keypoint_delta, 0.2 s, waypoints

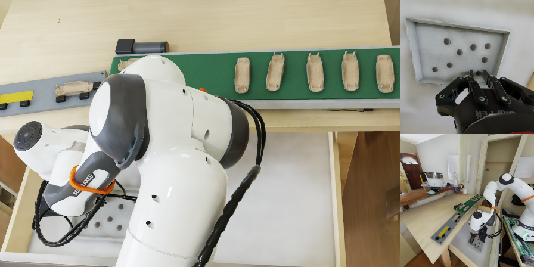R -470 1037 440, 0 100 0, -100 0 0, 31. Camera 848, -15 85 50, 98 17 0

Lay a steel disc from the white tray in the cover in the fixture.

R499503500495501501504500501
